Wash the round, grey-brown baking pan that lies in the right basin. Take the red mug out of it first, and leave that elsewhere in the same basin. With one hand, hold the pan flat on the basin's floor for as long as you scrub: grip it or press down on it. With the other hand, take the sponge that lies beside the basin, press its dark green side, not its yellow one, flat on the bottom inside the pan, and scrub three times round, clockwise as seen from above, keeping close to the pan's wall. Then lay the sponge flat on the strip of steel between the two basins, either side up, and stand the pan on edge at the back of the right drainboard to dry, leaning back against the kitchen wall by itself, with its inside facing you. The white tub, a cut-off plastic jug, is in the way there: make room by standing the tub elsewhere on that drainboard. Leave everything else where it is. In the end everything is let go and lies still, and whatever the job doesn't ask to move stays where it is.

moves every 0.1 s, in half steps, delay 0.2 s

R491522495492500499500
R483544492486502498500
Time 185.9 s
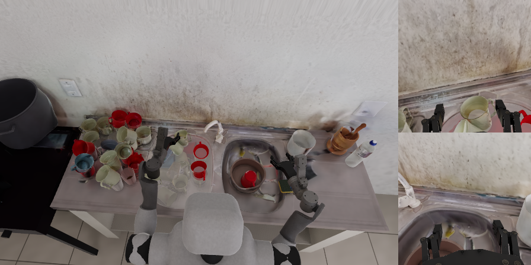C554 R601745398481524595598499520072e578776279 L467749433523526594597499477072e443776306

R464584485473502495500
R448616477461502495500
R442630473457502494500
R442628473457502494500
R440626474457502494500
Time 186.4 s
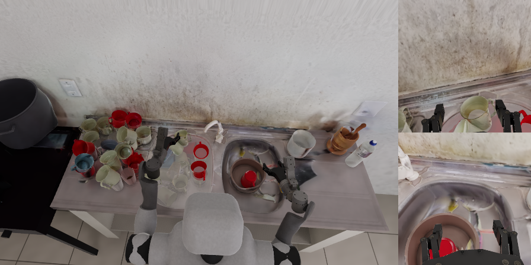C554 R592768394486549586599500517072e577776273 L467749433523526594597499477072e443776306

R442628473459502493500
R453598480469502496500
R466570486477500497500
R481530494490500499500
R488508500
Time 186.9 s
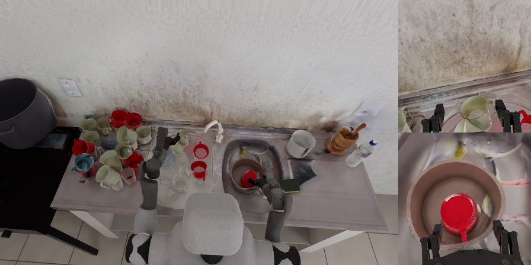C554 R581795388492573567599498514072e575776271 L467749433523526594597499477072e443776306

hold
hold
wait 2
R497512510
R495524521
R492538531
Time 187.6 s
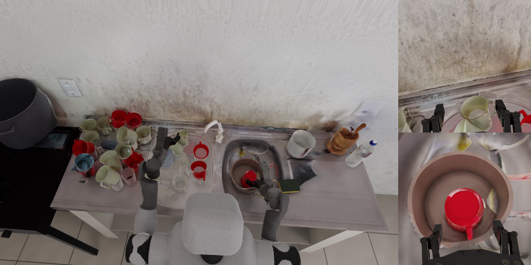C554 R580796388491574567599499514072e572776272 L467749433523526594597499477072e443776306

R491546538
R492540531
R493530525
R495522521
R496518517
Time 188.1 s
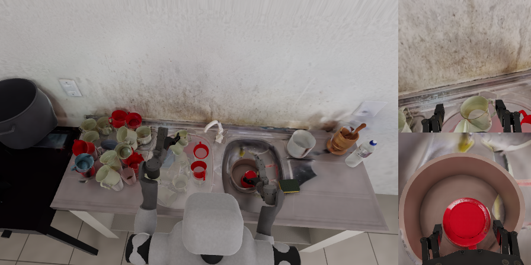C554 R578805396491574567599499514072e567777277 L467749433523526594597499477072e443776306

R499510510500500502478
R501504504500500502478
R500502500500500500482
R500502500500500500482
R500500500500500500482e510500501
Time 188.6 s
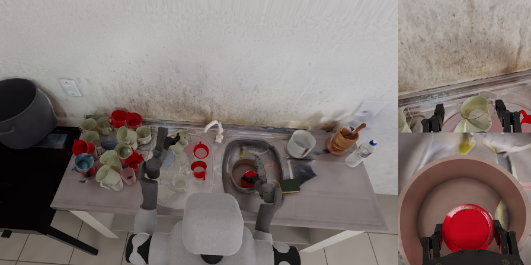C554 R578808398491574567599500514069e566777279 L467749433523526594597499477072e443776306

Re510500501
hold
hold
hold
hold
R499480504
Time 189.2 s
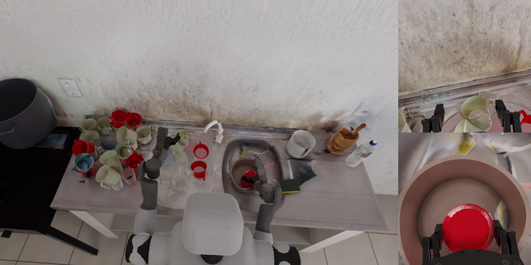C554 R578808398491574567599500514069e567777280 L467749433523526594597499477072e443776306

R497458508
R498416516
R496388519
R501408510504488499490
R497436494503480504490e541496523
R520464471502460500490
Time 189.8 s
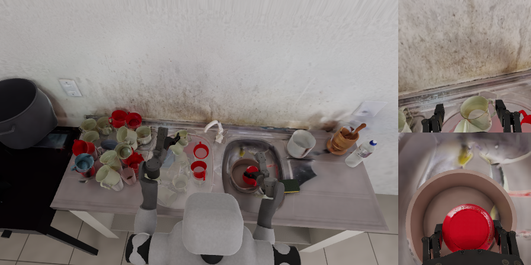C554 R576792399487575565598501518069e574776284 L467749433523526594597499477072e443776306

R526482450502442498490
R542496438501438496490
R541506430499436494490
R545508427497436494490
R543508430497436494490e639392469
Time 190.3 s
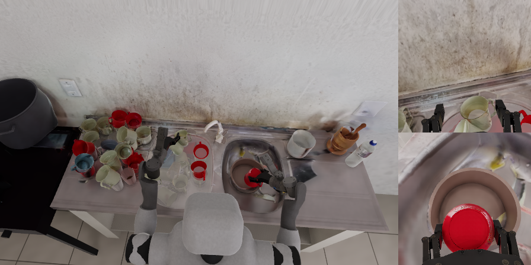C554 R579786387456573552577500564069e600766281 L467749433523526594597499477072e443776306

R541510430497436494490
R539510428497436494490
R534514439497440496490
R532518453497446496490e564380540
R522538471497468496490
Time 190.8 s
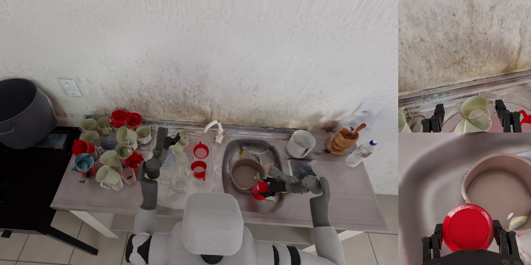C554 R585786371435573522532500595069e627744277 L467749433523526594597499477072e443776306

R520558485499488496490
R502572498
R497580506e492518519
R493560509e498502518
R501536504
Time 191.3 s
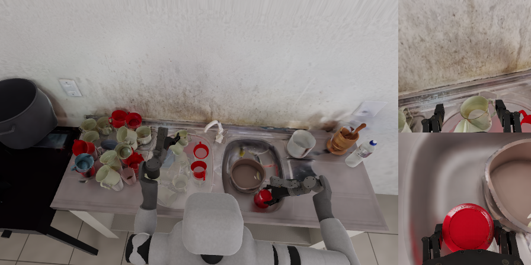C554 R589802366433574508511500599069e633735282 L467749433523526594597499477072e443776306

R501522506
R499524506
R499514506502500500514e503492508
R499504504502502500505e507486505
R504502499
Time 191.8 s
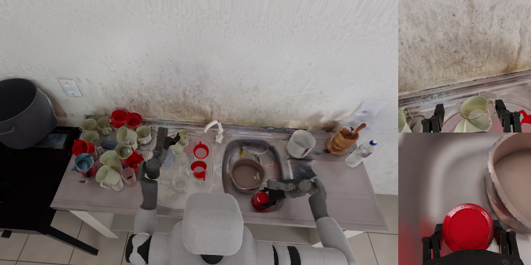C554 R589809366433574508511500599069e632736285 L467749433523526594597499477072e443776306

hold
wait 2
R510482501
R520468499
R528446498500500500488
R528430496500498500488e522442495
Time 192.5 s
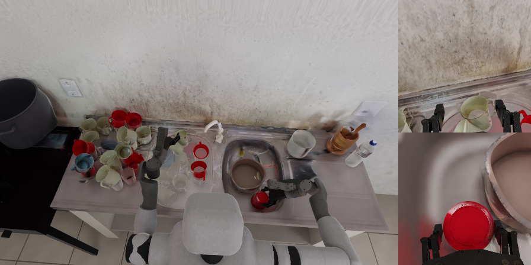C554 R591806366433574508512500599072e634732285 L467749433523526594597499477072e443776306

R524432499500500498478e520440495
R520442499502500498484
R508468497500498500491
R504490499
hold
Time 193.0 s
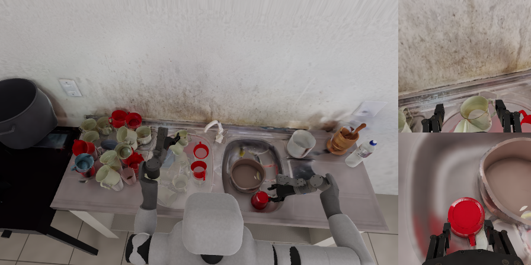C554 R596792365433574508512500599047e637722284 L467749433523526594597499477072e443776306

hold
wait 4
R497498508502504500500e500498500
R494488529504510503500e501496504
R487476556507520509500e502494512
R491464584510532511500e500490516
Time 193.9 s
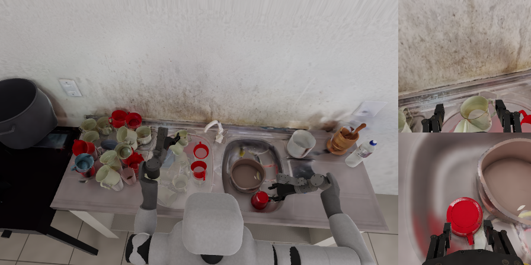C554 R595791368433573511515499599047e637722285 L467749433523526594597499477072e443776306

R500454605510540513500e501488520
R512446619512544513500e501484526
R527442626511550511500e501480526
R541440626508556511500e501478526
R560442619505558509500e501474524
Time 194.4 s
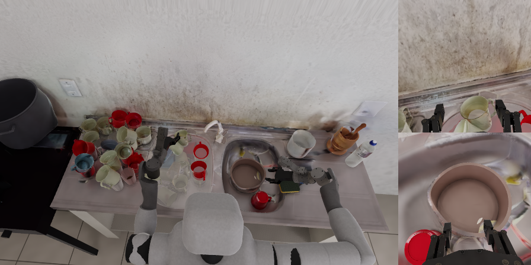C554 R595780395435563542551495586047e637719289 L467749433523526594597499477072e443776306

R579446607503558506500e501470524
R593452591500558502500e501468520
R600458571498554500500e500468516
R602462551494550499500e500468512
R600468535492546499500e501470510
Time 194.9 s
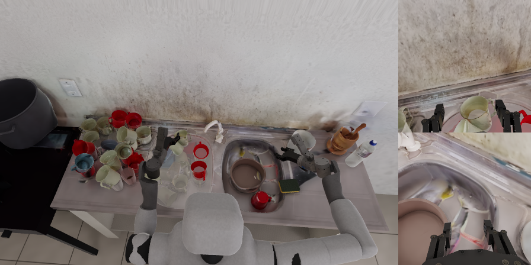C554 R613769419459559569585499552047e637713294 L467749433523526594597499477072e443776306

R588472523494540497500e501474506
R574480510494532497500e500478502
R551484503496522499500e500484500
R533490502498514498500e500490500
R514494500500506498500e500496500
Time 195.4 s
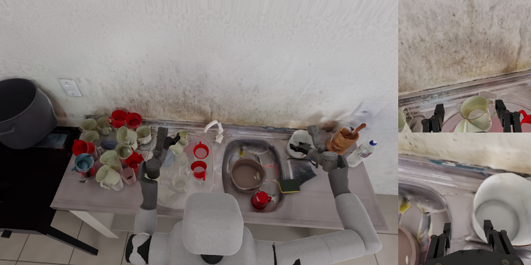C554 R636763425487565575599500517047e638706297 L467749433523526594597499477072e443776306

R506498499
hold
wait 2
R498512512
R493526525
R489542540500500500489
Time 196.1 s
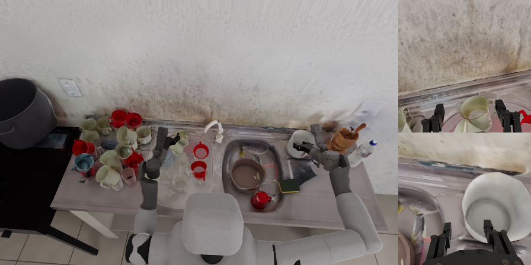C554 R637763426490565575599499514047e637706299 L467749433523526594597499477072e443776306

R492550547498500500489
R493546539498500500483
R496534529500500500489
R500518514500500502468
R499508504500500502473
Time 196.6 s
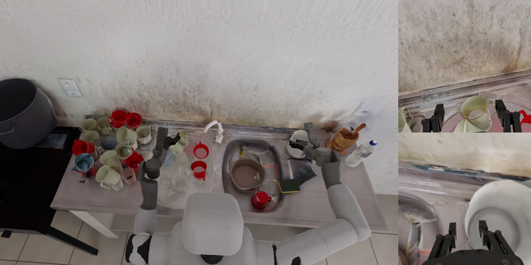C554 R636773436490565575599499514028e634709308 L467749433523526594597499477072e443776306

R500502500500500500485
R498502500500500500494
R498502500500500500494
R498502500500500500494
hold
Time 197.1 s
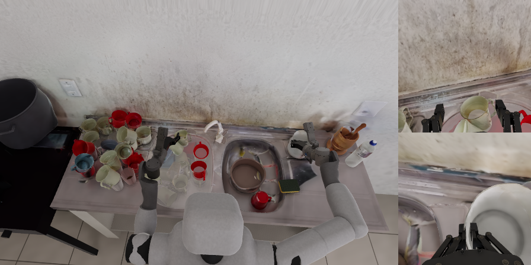C554 R636773436489565575599500514007e634709307 L467749433523526594597499477072e443776306

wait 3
R503484492
R508466483
R534458451
R553460424
R571476398
R572488386
R574498385
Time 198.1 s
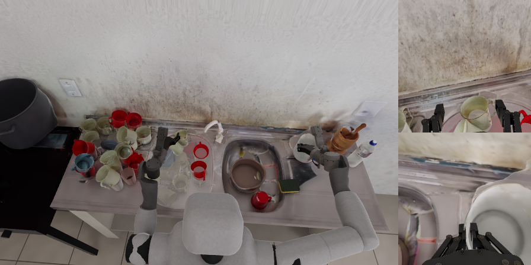C554 R644768421489566575599500515007e637706295 L467749433523526594597499477072e443776306

R568502390
R547518425
R529530460
R508532483
R511526490
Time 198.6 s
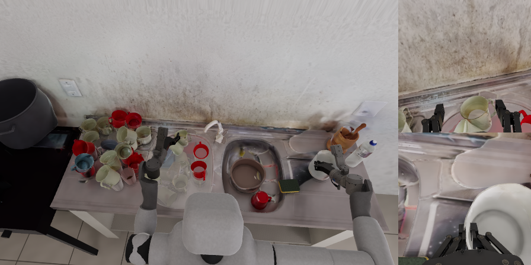C554 R656771400489565575599500515007e639704277 L467749433523526594597499477072e443776306

R508512497500502500526
R506506499498502498526
R506502499498500498520
R502496502
R504494501
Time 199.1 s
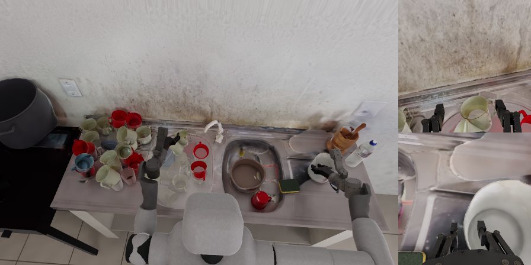C554 R657775399489566574599500515032e639704277 L467749433523526594597499477072e443776306

R504494501
R504496499
hold
hold
hold
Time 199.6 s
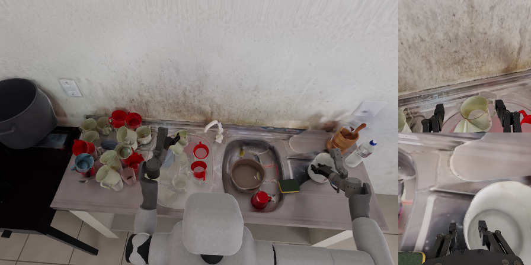C554 R657774399489566574599500515032e639704277 L467749433523526594597499477072e443776306

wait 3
R499482496
R501464494
R495438491
R490424485
R482440484500488498506
R474468487497476494506
R457490479492460489509
